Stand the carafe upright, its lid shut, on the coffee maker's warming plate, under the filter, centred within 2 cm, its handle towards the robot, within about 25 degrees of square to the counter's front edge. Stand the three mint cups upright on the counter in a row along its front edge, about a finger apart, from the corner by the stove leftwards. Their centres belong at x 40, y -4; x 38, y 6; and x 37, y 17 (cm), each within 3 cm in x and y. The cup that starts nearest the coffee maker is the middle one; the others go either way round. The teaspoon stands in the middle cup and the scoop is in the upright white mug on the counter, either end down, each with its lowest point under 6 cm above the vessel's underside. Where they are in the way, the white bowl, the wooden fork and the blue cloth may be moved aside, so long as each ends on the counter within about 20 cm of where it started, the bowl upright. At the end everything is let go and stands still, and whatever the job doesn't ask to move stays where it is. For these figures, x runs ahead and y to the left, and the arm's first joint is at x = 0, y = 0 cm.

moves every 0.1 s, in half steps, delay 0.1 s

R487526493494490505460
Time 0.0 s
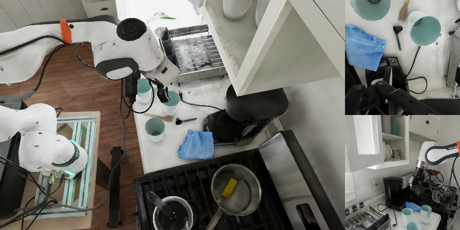C563 R499676367524596515491487599089e368607323

R472552487489478509460
R469556484487476510460
R461566480483472511460
R456570476480468511466
R460560478482472509475
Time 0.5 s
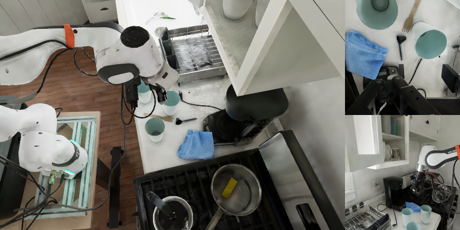C563 R495684365519597512481491598052e368607323

R456566476479470509485
R454568475479468509494
R460560478481472508500
R459564477479470506500
R461562477479470506500
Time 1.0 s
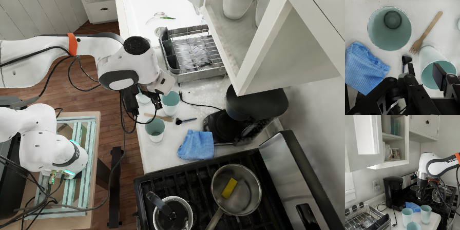C563 R488697361511599504466500594032e368607323

R464560480480472503500
R477542487486478501500
R484536490489482499500
R488530492490482497500
R490530490489484496500
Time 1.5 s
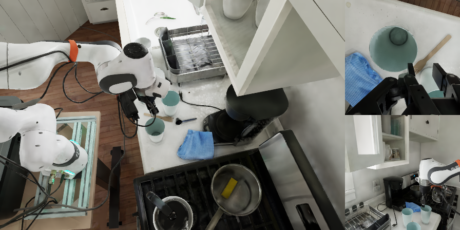C563 R481706358506600496454507588032e368607323

R491526492490484497500
R492522493492486496500
R495518494492488496500
R496516495492488496500
R496516495492488496500
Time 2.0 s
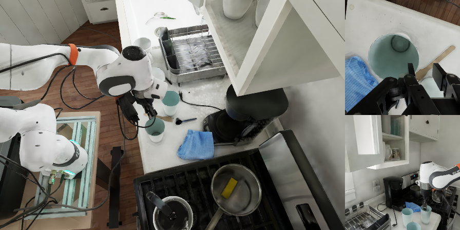C563 R479711357506599492448510585032e368607323

R496516495495488497500
R500512497496490495500
R503506498496492495500
R504502499496494495500
R506500501498494497500
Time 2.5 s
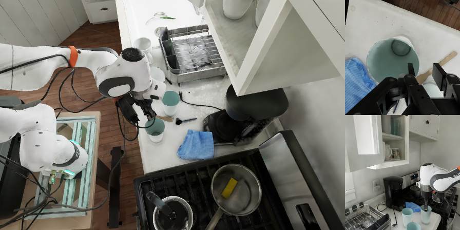C563 R478713356506599489445512583032e368607324

R506500501499496496500
R506500501499496496500
hold
hold
hold
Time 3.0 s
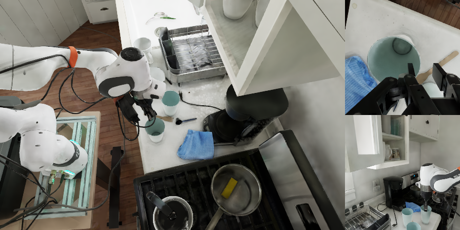C563 R478714356507599489444513582032e368607324

hold
hold
hold
R500514497
R503528498
R505536496
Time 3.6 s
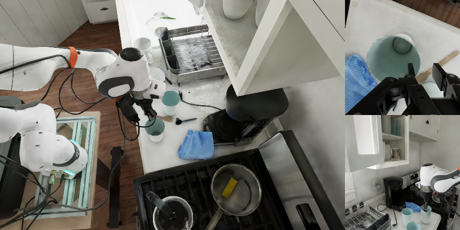C563 R478714356508599489444514582032e368607324

R505532496
R506530498
R508526497
R508526497
R508526494
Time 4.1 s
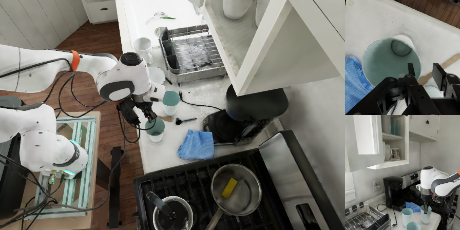C563 R478719356509599489443514581032e370607324

R508526494
R509526493
R509522493
R509516493
R509510493
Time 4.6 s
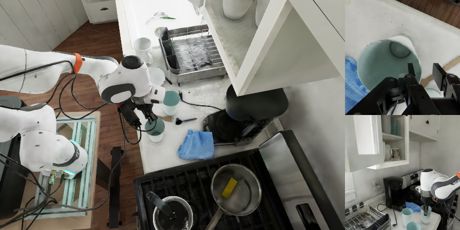C563 R478723356508599489442514580032e372607324

R508506491
R508504491
R508504494
R506504498
R504502502
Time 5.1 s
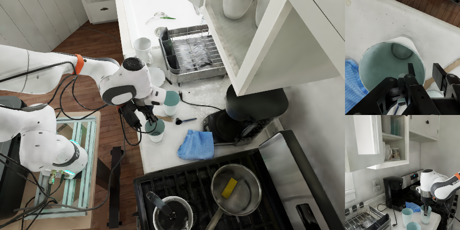C563 R479724355508599489444514581032e373607325

R502500503
R502496503
R502496503
R502496503
hold
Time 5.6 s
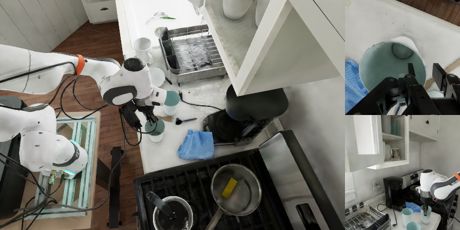C563 R479724355508599489444514582032e374606325

hold
hold
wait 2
R497500500498500501468
R499498498498500501468
R498498497498500501471
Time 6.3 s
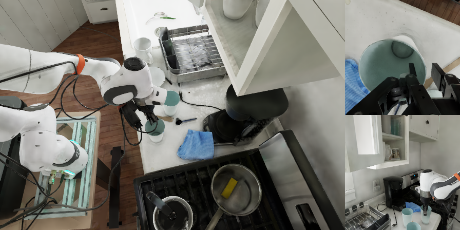C563 R480724356508599489444514582025e374606325

R498498497498500501481
R498500497498500501490
R496500498
hold
hold
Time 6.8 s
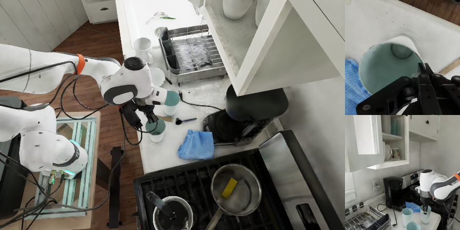C563 R480724356508599489444514582003e374606325

hold
hold
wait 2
R498470478
R495440458
R492436432
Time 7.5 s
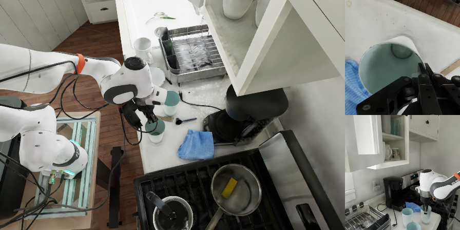C563 R479722354506599487445514582003e372607325

R489444412
R486462412503496498498
R481482408503496498498
R476498412503494498498
R475506420503494498498
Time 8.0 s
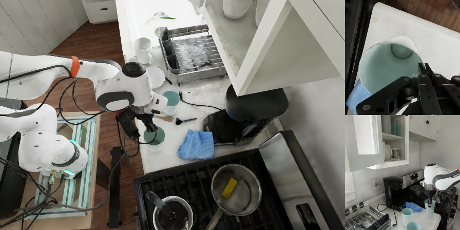C563 R479715340506599487446514583003e366608323

R476514435503494498498
R480520449505494496498
R485522461503494495498
R489522470505492493498
R496522482504492492498
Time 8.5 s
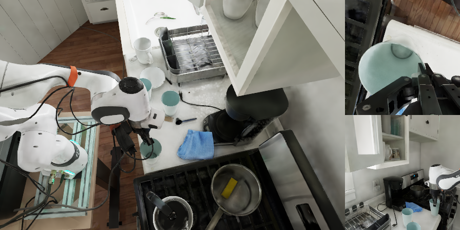C563 R476718328504599487446513583003e363608322

R498522491505492491498
R500524497505494491498
R500524500504494492498
R503524500504494492498
R504524502505494493498
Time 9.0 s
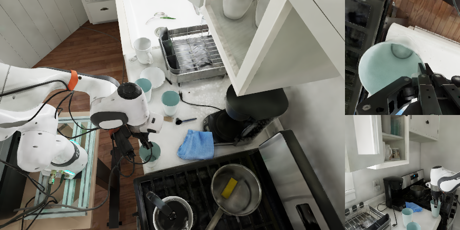C563 R475721326505599487445514583003e363608321

R506520501505494493498
R506516501505496493498
R507512502505496493498
R507510502505496493498
R507510502505494493498
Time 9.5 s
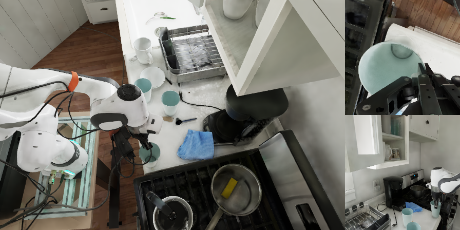C563 R475723326505599487445514583003e363608322

R507510502505494493498
R504508502503496495498
R502506503
R501502504
R501498504
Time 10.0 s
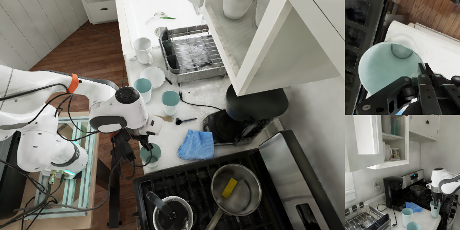C563 R476724326507599488444514582003e363608321

hold
hold
hold
hold
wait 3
R498498501500500500530
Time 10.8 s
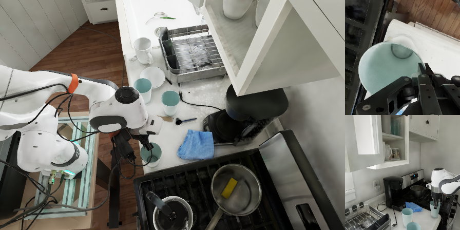C563 R476724326508599489444514582003e363608321

R497498500500500500530
R497498500500500500527
R497500500500500500518
R497500500500500500509
hold
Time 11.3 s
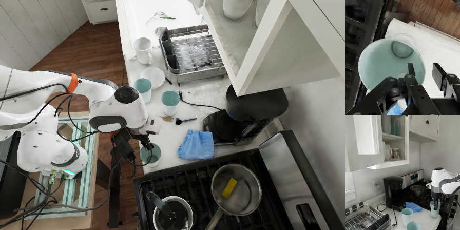C563 R476724326508599489444514582032e363608321

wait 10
R490460497503498498507
R479418493505498496507
R459416474513494490505
R442428456519490485500
R431452445523486481500
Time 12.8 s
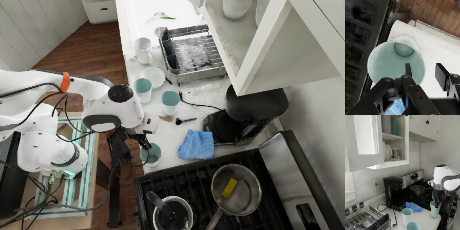C563 R474716324511599491443514581040e355611319

R431478432525486480500
R439492426525484477500
R454496432522488480500
R469498422521488478500
R481496415520488477500
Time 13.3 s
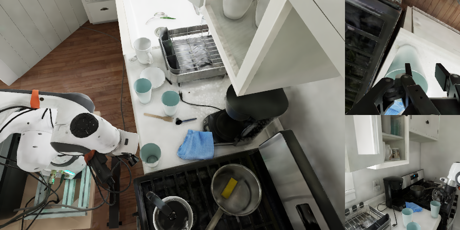C563 R465712311522597508437508577040e334623313

R492498419517490479500
R499498412517490479500
R503498403515490480500
R503498401515492480500
R507494390515492480500
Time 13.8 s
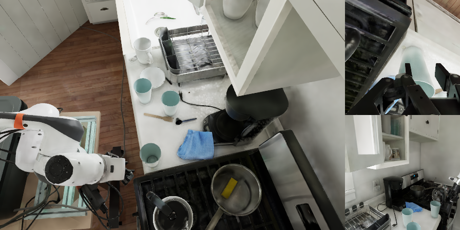C563 R462713299532591525432504573040e327629310

R511492382518492481500
R512494380519492482500
R526500385522490483500
R536504397524488486500
R539506410523488487500e560492402
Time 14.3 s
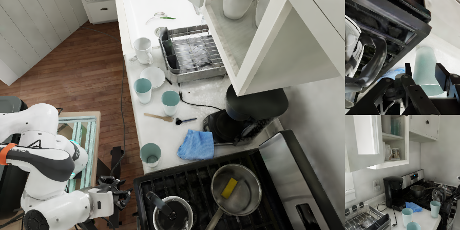C563 R463713282544581539428505570040e326632301

R544508430519490492500e562492407
R542508446516492495500
R537506460512492496500
R531504465509494498500
R525502464506496498500
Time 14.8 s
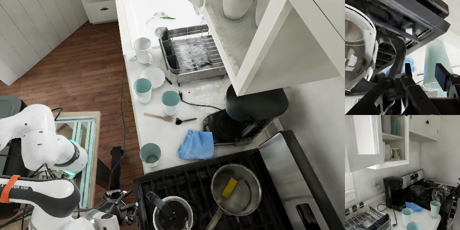C563 R470716276547571552424502565040e333634285

R523500464504498499500
R520500464504498499500
R520500464504498499500
R520500464504498499500
R514496466
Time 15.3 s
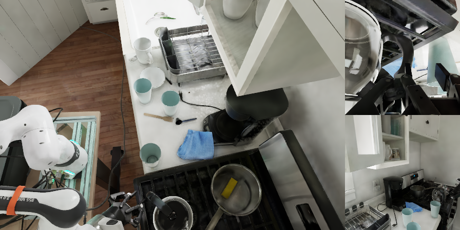C563 R474717275547567557423500564040e337636279

R511492468
R505490471
R502490470
R499490470
R499490470
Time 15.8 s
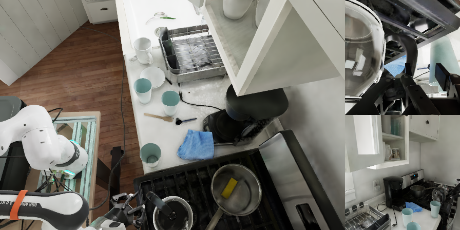C563 R476718274547566559422500563040e338636277

R499494473
R499498480
R500502490
hold
hold
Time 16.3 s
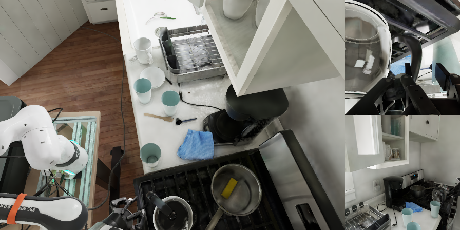C563 R475717270547567558423500563040e340635277

R501500504
hold
hold
hold
hold
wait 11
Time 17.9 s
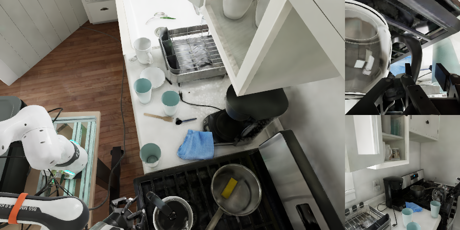C563 R476717270547567558422500563040e340634277

hold
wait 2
R511518514500504500500
R521532527500508500500
R529540533500510500500
R533542532500508500500
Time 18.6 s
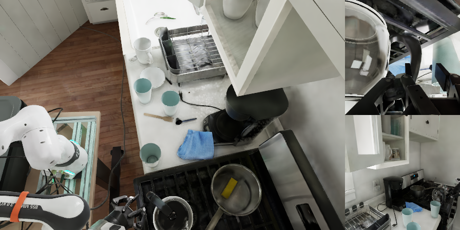C563 R477718273548566558423500564040e340635277

R533540525
R531536516
R526532510
R523530507
R521528504
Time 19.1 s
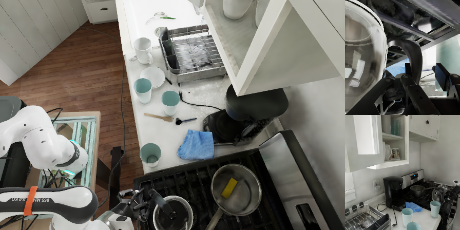C563 R480723278549565558424500565040e343635274

R520528502
R520528502
R518528501
R514524499495504504500
R511520494495504504500
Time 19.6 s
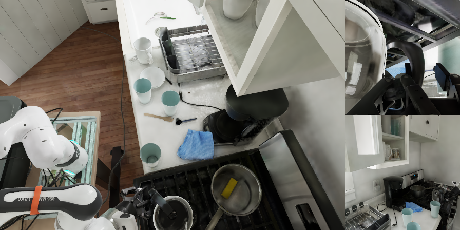C563 R482725281549565558424500565040e344636273

R508518491495504504500
R508518491495502504500
R508518491495502504500
R507516492
R505512493
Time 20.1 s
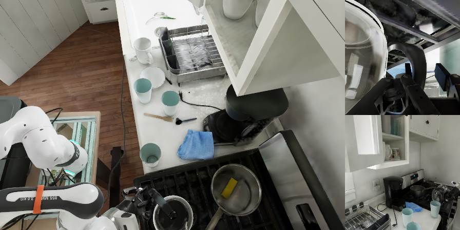C563 R483726281549566557424500566040e346635272

R502506493
R501502494
R501498494
R502496496
R503494498
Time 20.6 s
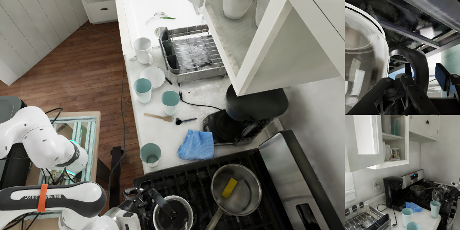C563 R483728280549568556425500566040e348634272

R502496499
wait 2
R500498503
R498498504
R500498503
R500496503
R500496503
R500496503
R500496503
R500496503
R498498501
R498498501
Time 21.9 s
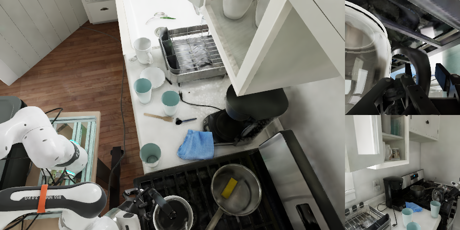C563 R484727280549567556425500566040e348634272

hold
hold
hold
hold
hold
R497502500500502500461
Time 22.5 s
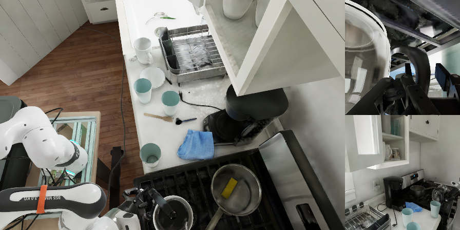C563 R484727280549567556425500566040e347634272

R498500501500502500461
R498500501500502500464
R498500501500500500474
R500500500500500500478
R500498500500500500479
